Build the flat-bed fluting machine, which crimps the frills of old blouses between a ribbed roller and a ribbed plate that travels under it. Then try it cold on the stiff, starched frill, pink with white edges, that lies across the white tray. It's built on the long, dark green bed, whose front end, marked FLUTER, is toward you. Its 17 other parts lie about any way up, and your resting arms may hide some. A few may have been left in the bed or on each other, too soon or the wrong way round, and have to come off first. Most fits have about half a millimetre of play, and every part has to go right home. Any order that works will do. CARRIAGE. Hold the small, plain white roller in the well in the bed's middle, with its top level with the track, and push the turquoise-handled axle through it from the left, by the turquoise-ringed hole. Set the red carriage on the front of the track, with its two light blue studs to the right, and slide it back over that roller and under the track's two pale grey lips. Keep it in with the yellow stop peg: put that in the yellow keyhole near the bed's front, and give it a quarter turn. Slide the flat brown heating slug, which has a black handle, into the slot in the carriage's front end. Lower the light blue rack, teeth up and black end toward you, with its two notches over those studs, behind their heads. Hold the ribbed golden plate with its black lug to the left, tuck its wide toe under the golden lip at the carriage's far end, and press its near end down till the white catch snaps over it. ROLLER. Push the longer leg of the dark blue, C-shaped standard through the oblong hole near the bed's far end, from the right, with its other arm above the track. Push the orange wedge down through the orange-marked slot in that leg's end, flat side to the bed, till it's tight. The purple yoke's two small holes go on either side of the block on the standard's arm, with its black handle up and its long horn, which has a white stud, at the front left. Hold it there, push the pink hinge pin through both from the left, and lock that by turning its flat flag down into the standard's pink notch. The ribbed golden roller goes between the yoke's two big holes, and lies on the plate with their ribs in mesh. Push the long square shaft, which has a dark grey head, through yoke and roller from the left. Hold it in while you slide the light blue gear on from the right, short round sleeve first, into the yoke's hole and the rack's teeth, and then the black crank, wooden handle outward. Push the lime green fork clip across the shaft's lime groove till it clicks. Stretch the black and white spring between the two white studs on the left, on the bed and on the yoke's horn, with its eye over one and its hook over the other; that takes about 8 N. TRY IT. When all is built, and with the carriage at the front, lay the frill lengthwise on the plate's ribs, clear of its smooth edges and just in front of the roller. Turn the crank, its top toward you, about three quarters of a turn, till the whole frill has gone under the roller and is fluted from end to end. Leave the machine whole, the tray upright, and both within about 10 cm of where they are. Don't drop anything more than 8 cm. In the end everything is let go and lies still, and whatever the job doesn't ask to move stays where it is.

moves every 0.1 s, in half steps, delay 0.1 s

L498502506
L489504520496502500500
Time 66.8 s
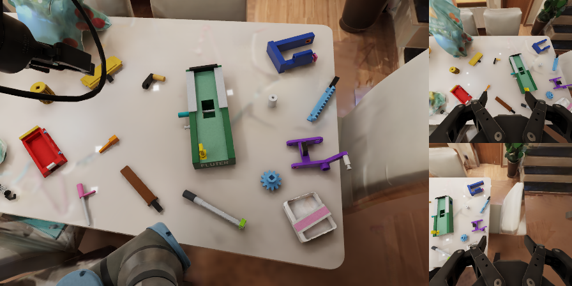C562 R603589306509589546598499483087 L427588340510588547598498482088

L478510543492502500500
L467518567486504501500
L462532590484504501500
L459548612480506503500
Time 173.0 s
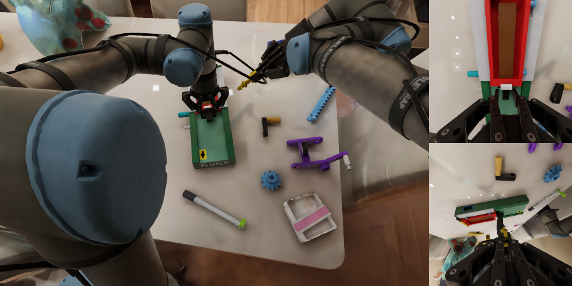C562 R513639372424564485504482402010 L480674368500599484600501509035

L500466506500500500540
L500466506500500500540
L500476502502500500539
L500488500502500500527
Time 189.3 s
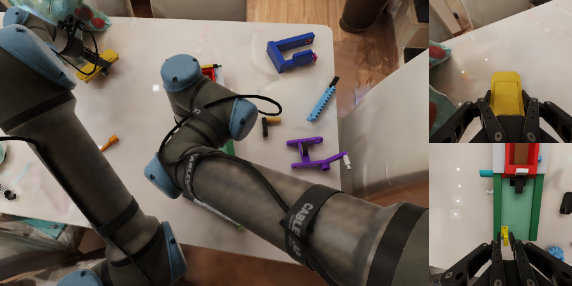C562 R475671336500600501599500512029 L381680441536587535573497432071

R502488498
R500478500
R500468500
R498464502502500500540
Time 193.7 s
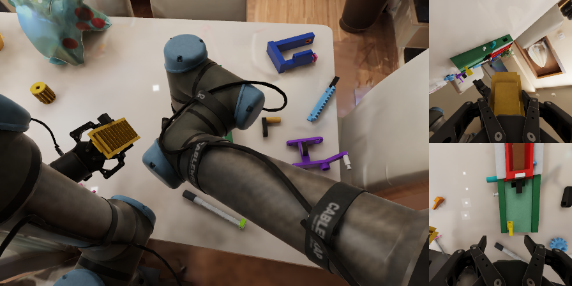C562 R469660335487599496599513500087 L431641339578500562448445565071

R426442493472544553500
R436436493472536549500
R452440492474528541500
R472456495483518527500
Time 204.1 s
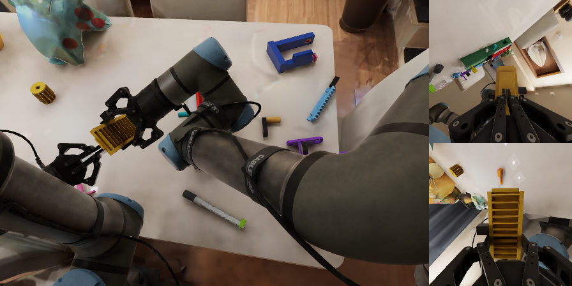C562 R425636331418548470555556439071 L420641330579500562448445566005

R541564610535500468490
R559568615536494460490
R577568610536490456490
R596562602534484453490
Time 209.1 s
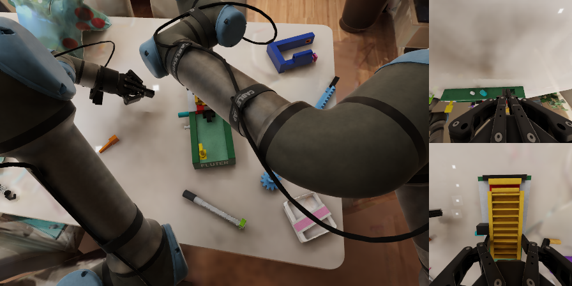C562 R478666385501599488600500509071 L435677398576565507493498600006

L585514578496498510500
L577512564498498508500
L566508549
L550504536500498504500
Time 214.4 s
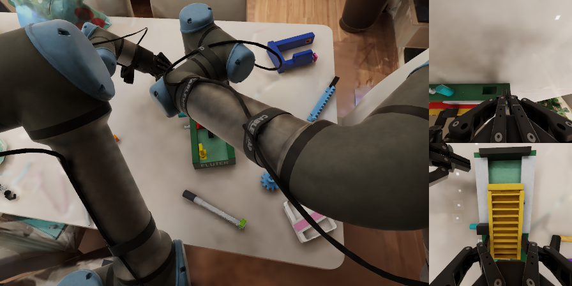C562 R479673374499600498600502509071 L455680415570571506492500600006

R501500470
R501500468
R501500468
R503500470
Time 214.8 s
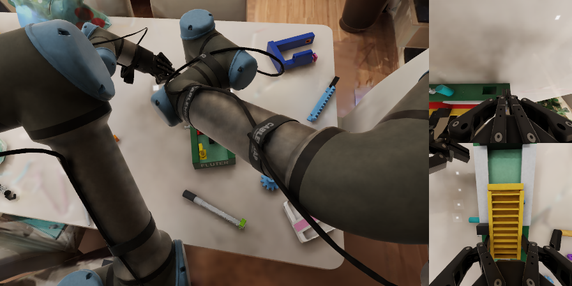C562 R480673369499600498600502509071 L455680415570571506492500600006

R501500480
R501500482
R501500482
R501500480
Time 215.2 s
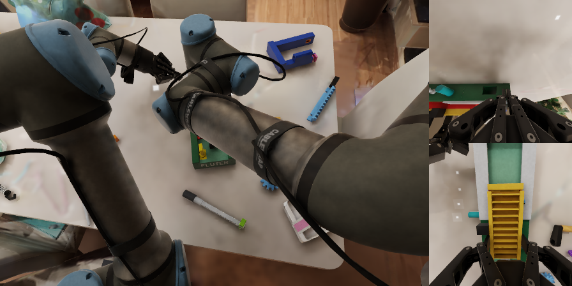C562 R480673364499600498600502509071 L455680415570571506492500600006

R501500482
R501500482
R501500482
R501500484
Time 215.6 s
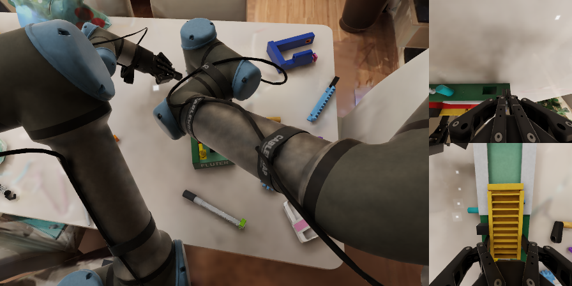C562 R480673361499600498600502509071 L455680415570571506492500600006

R501500486
R501500486
R501500488
R500500490
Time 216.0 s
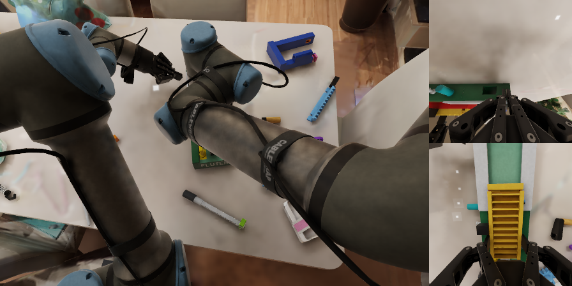C562 R481673359499600498600502509071 L455680415570571506492500600006

R500500490
R500500490
R500500492
R500500492
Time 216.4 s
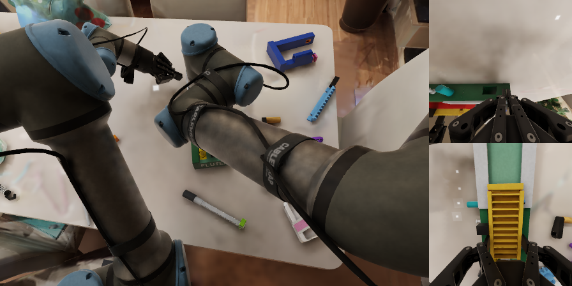C562 R481673357499600498600502509071 L455680415570571506492500600006

R500500492
R500500492
R500500494
R500500494
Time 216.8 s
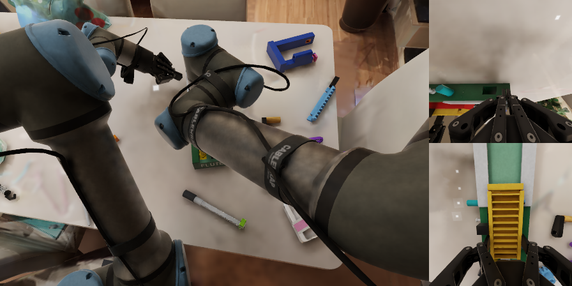C562 R481673356499600498600502509071 L455680415570571506492500600006

R500500492
R500500492
R500500492
R500500492
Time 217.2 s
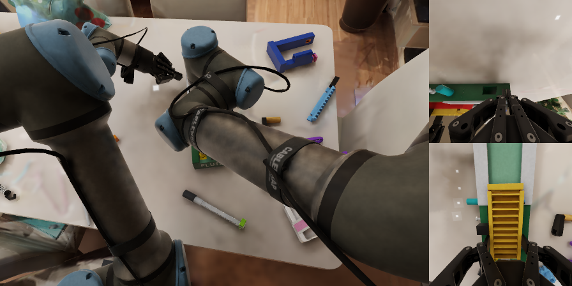C562 R481673355499600498600502509071 L455680415570571506492500600006

R500500492
R500500494
hold
hold
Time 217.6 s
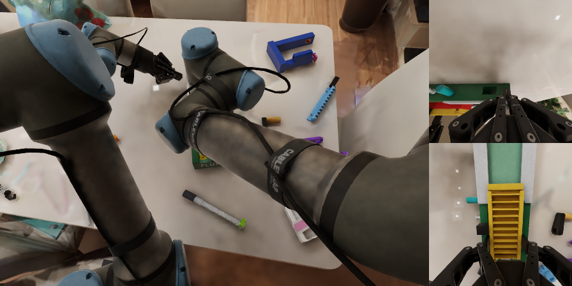C562 R481673355499600498600502509071 L455680415570571506492500600006

hold
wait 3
R500500500500500500517
R500498500500500500517
R500498500500500500517
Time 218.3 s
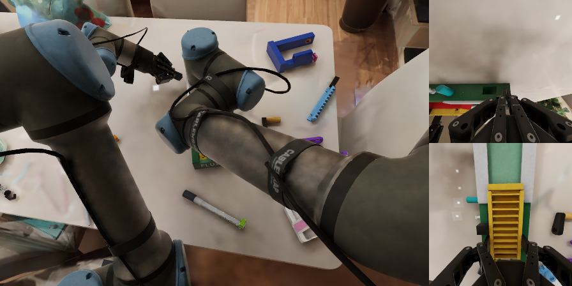C562 R481673354498600498600502509071 L455680415570571506492500600006

R500498500500500500511
R500488500
R500476500
R500468502
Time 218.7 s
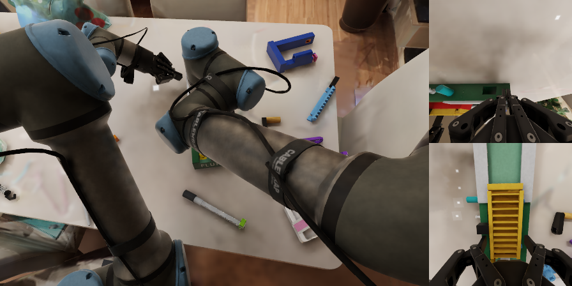C562 R481672354499600497600502509087 L455680415570571506492500600006

R498466502500500500460
R500466502500500500460
R500466502500500500460
R500478502500500500469
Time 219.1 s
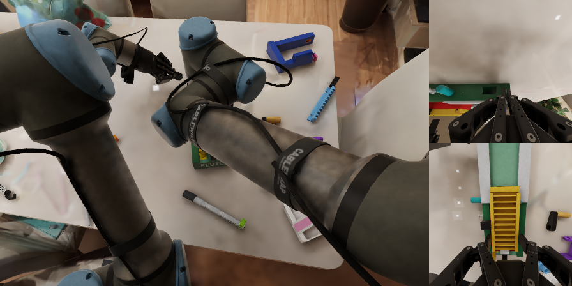C562 R481666354499600497600502509061 L455680415570571506492500600006

R500490502500500500485
R500498502500500500493
hold
hold
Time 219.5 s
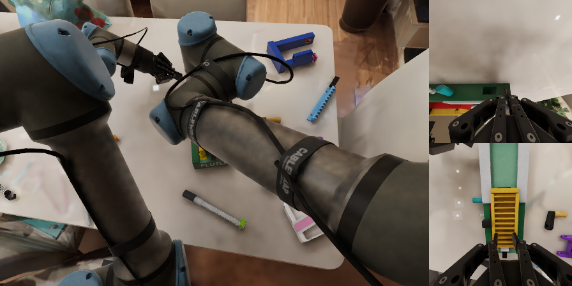C562 R481664354499600497600502508038 L455680415570571506492500600006

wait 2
R504500504500504500500
R511498517502518502500
R525496533506536504500
R536492550508552506500
R545490558508562508500
R549488564508568510500
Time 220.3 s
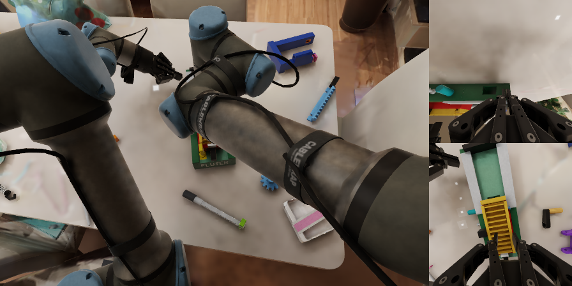C562 R485663361496600501599504486038 L455680415570571506492500600006

R549488562508568510500
R548488554506562510500
R540490542506550508500
R529494527504532506500
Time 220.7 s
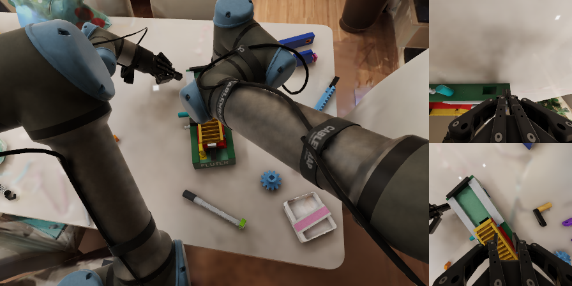C562 R494661371491599508585512448038 L455680415570571506492500600006

R514498511502516502500
R504498504
hold
hold
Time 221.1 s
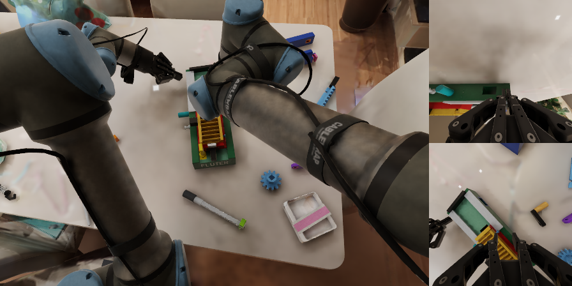C562 R497661374490599510579514440038 L455680415570571506492500600006

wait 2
R502502502
R504502506500506502500
R507504516502516502500
R511508527502526506500
R514512537504534506500
R520514545504540510500
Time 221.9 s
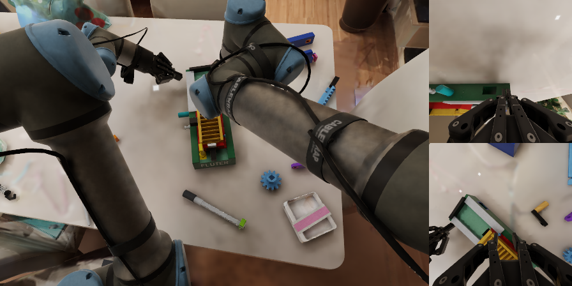C562 R497661376490599512573515434038 L455680415570571506492500600006

R524516551504548510500
R529516557503554512500
R531518559503558514500
R537518564503562518500
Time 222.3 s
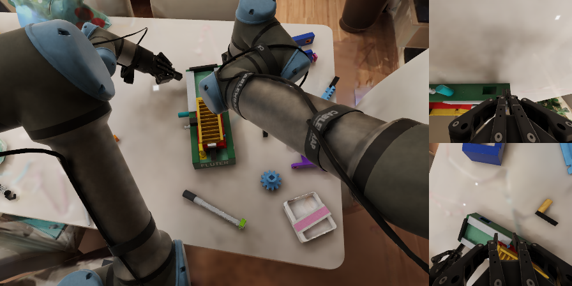C562 R501663385488598517551521417038 L455680415570571506492500600006

R543520568503566520500
R545518570503570522500
R549518570503570522500
R553518568503570524500
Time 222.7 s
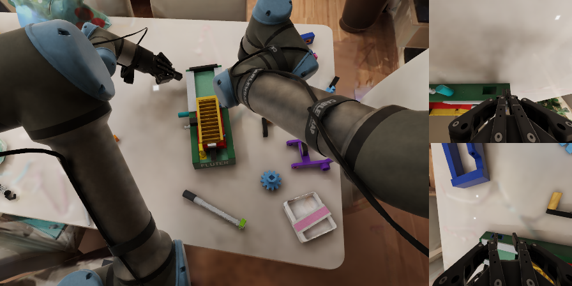C562 R509666398484595526505527404038 L455680415570571506492500600006

R557520569503570526500
R557520567503572528500
R559518565503570530500
R561516561503568530500
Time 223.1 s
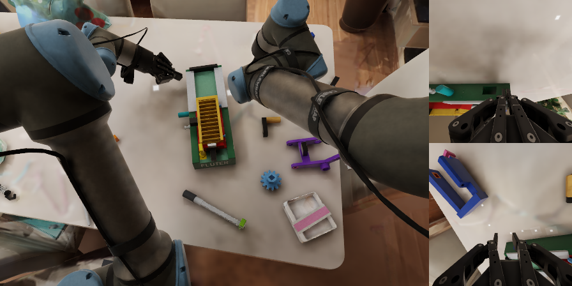C562 R519669410482592536459526413038 L455680415570571506492500600006

R562516557505564530500
R560516551503560530500
R558514547503556528500
R558514543503552528500
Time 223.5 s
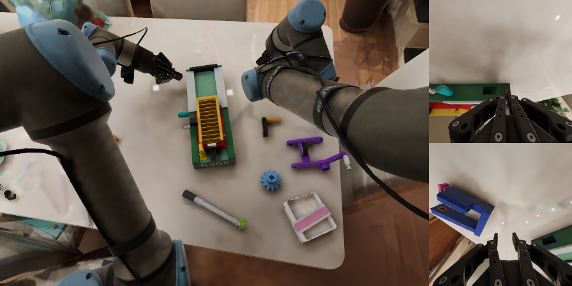C562 R528671419481588544428518433038 L455680415570571506492500600006

R550512538503548524500
R549512532503542524500
R541510526501534520500
R535508522503528516500
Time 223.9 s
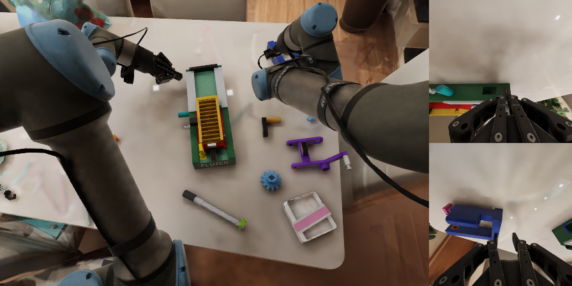C562 R538673427482584552408504461038 L455680415570571506492500600006

R523508515501520512500
R516506509502512508500
R510506502500504504500
R502502502
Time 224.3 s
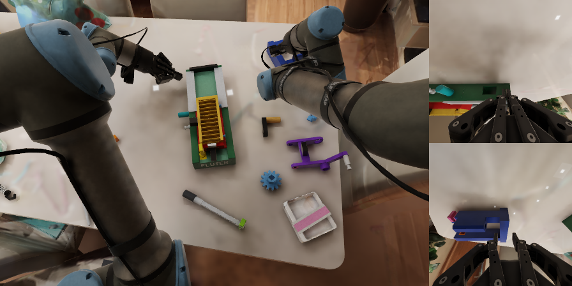C562 R543673429482582555404498472038 L455680415570571506492500600006

R502504500
R500504500
R500506498
R500504500
hold
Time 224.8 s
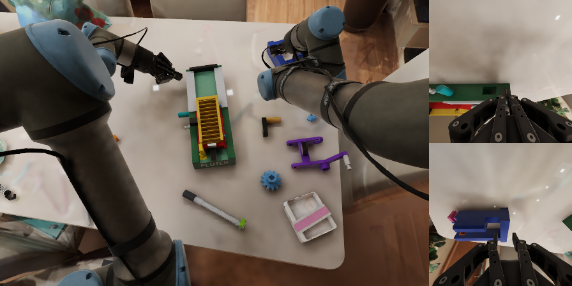C562 R543673429482582555404498472038 L455680415570571506492500600006

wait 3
R500510506
R497520512
R497522514
R495520516
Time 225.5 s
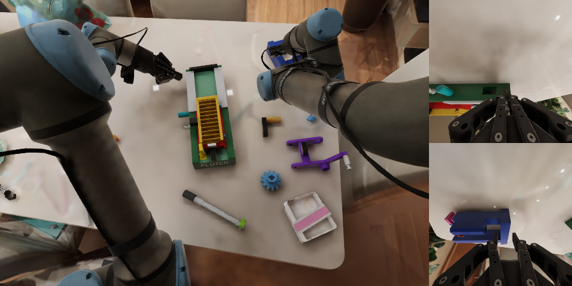C562 R542676430482582555404498472038 L455680415570571506492500600006

R495520516
R495516512
R496516510
R495514512
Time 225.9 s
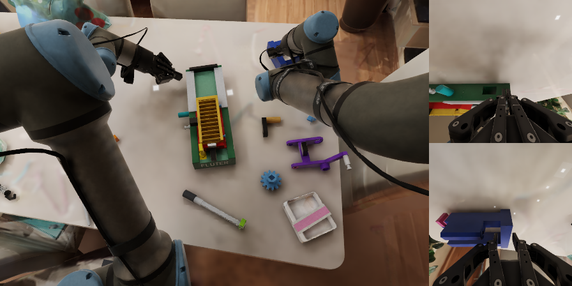C562 R542679433482582555404498472038 L455680415570571506492500600006

R495518514
R498508508
R498504502
R500498500500502500463
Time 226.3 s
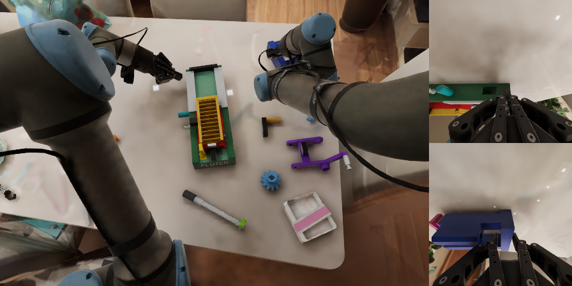C562 R541682434482582555404498472038 L455680415570571506492500600006

R500498500500502500463
R500498500500502500465
R498498500500500500477
R498498500500500500477
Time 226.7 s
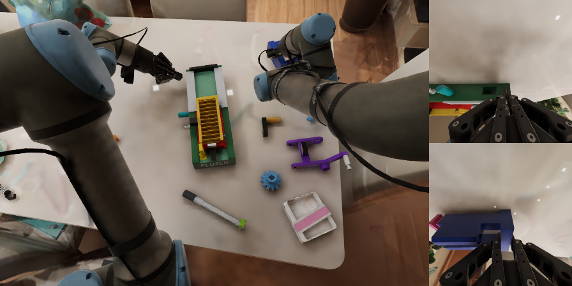C562 R541682434482582555404498473023 L455680415570571506492500600006

R498498500500500500477
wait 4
R500486500
R500474500
R500464502
R500464502
R500464502
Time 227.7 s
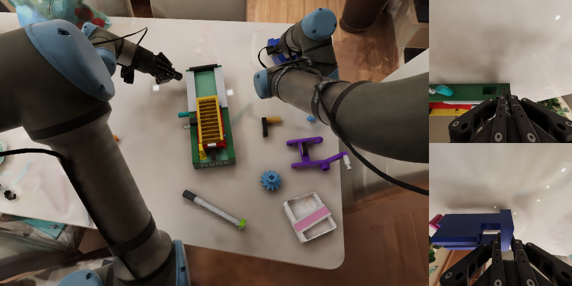C562 R541678434483582555404498473023 L455680415570571506492500600006

R502466500
R500476502
R500488502
R500496502
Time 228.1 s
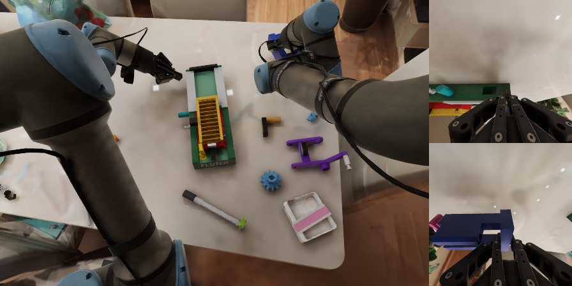C562 R541673434482582555404498473023 L455680415570571506492500600006

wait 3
R502498500502496496490
R502498498504492492490
R502500496505486488490
R500502494505482484490
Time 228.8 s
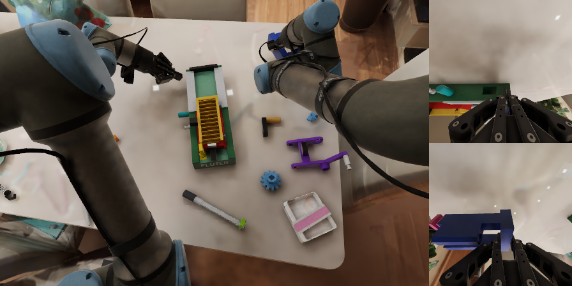C562 R541673434483581555405501470023 L455680415570571506492500600006

R502500492507478480490
R502500490509474476490
R502498490511470474490
R502500490511466472490
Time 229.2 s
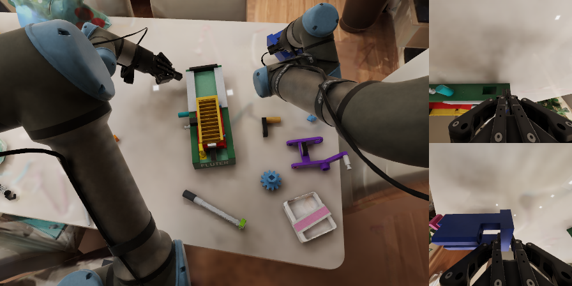C562 R542673433485581557411514457023 L455680415570571506492500600006

R505498488511464468490
R505498486512464464490
R505498486512462462490
R505498486512460460490
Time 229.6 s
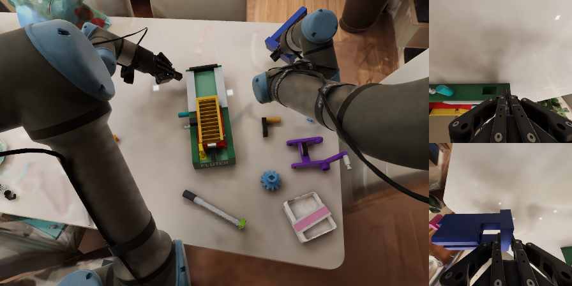C562 R542672431488579560427534441023 L455680415570571506492500600006

R507498484512458460490
R505496484512456458490
R507496482512456456490
R507494482512456454490
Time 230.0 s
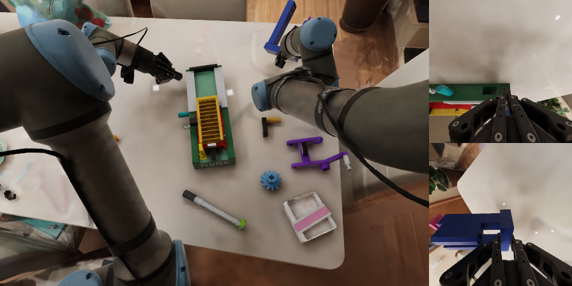C562 R543672428492577563456554428023 L455680415570571506492500600006

R507494482512458454490
R507494482512458454490
R507494482510458454490
R507494480510458454490
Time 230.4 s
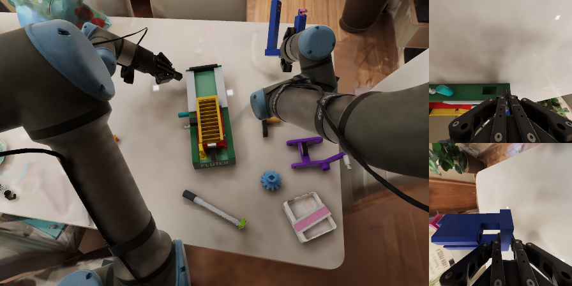C562 R545670425496574567493567426023 L455680415570571506492500600006

R507492482510460454490
R507494482510462454490
R507494482508464456490
R507494482506466458490
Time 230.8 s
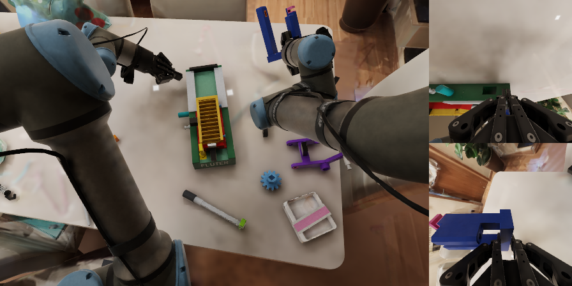C562 R546669422499570571530568433023 L455680415570571506492500600006

R507494482506468462490
R507494484506470464490
R505494486506474466490
R505494486503476470490
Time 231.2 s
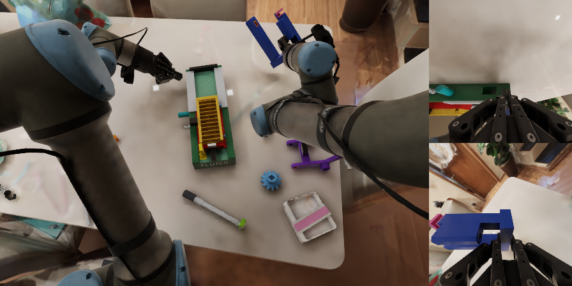C562 R547668419501568574558560444023 L455680415570571506492500600006

R505496488503480474490
R505496488503482478490
R504498492503486482490
R502498494503490486490
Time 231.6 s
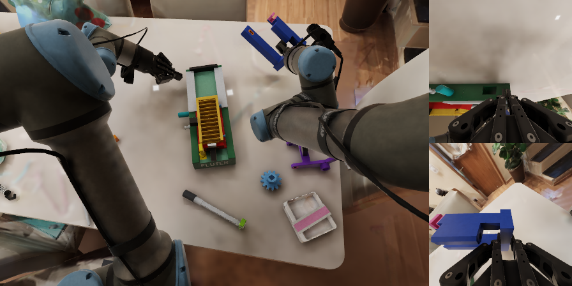C562 R548667417503566575573550453023 L455680415570571506492500600006

R502500496500494492490
hold
hold
hold
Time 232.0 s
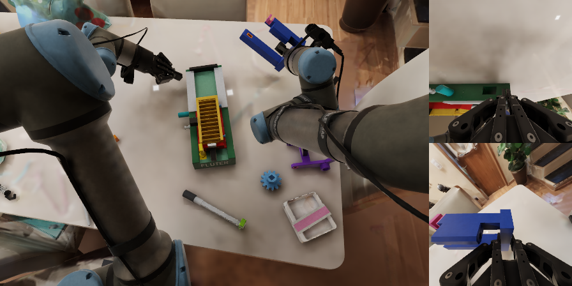C562 R548666417503565576577547457023 L455680415570571506492500600006

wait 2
R500502498500498498490
R494504496502492490490
R486506493503480482490
R478510489505470472490
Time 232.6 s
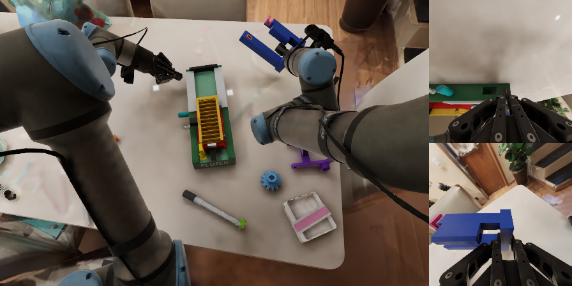C562 R548667416503564576580545459023 L455680415570571506492500600006

R475514483506464466490
R473516479508460462490
R471516479508458458490
R471516479508458458490
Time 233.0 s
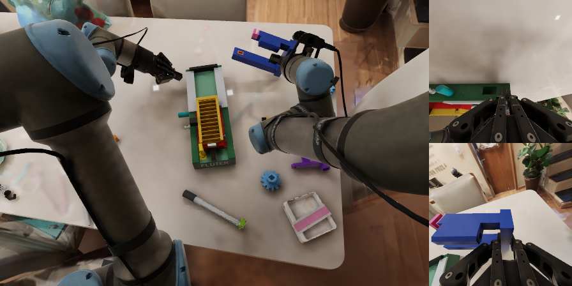C562 R543668413499561579594528480023 L455680415570571506492500600006

R473514479508462460490
R479512481508468466490
R483510485505474474490
R486508489505484484490
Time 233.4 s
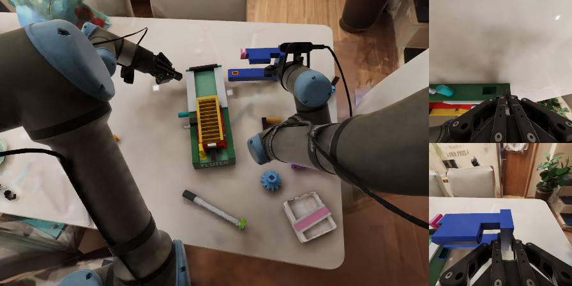C562 R539670410494558581600505503023 L455680415570571506492500600006

R492506496502492492490
R496506498
R500506500
hold
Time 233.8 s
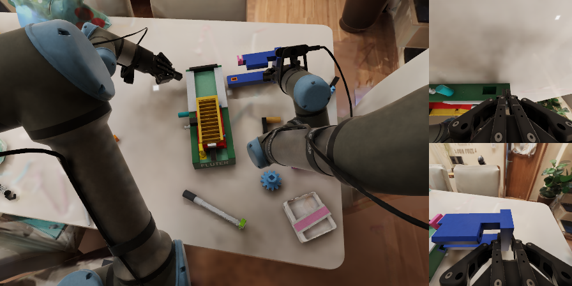C562 R538670409493557582600500509023 L455680415570571506492500600006

hold
hold
hold
hold
hold
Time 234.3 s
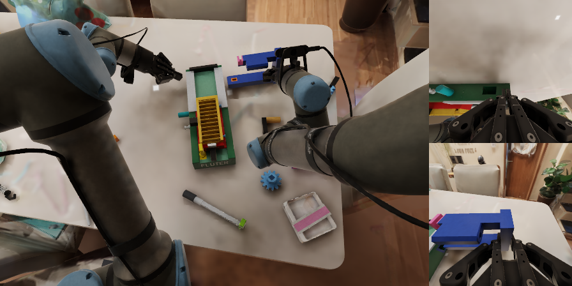C562 R538671409493557582600500509023 L455680415570571506492500600006

hold
R496502500 L504504502
R492506500 L506508502
R492506500 L506508502
R492506500 L506506500
R492504498 L508506500
R492504498 L508508500
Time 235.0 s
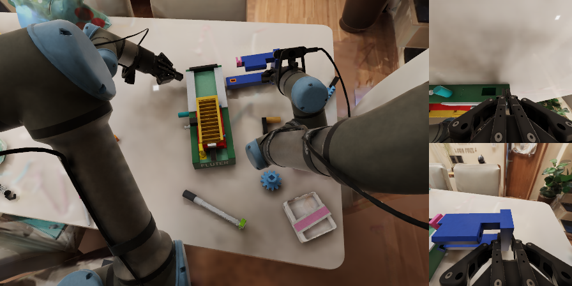C562 R537672409493557582600499509023 L456681415570571506491499600006

R492502498 L508508500
R494502500 L506506500
R492502500 L508504500
R494502500 L506504500
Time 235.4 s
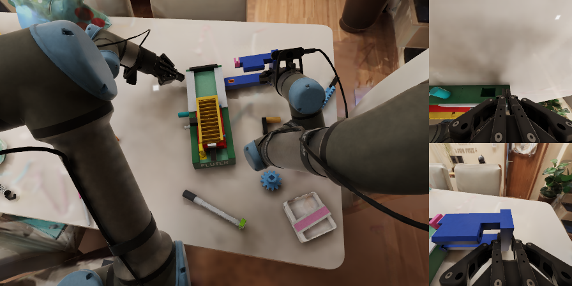C562 R535672408493557582600500509023 L457682415570571506491499600006

R492502498 L506502500
R494500498 L504502500
R494500500 L504502500
R494500500 L504502500
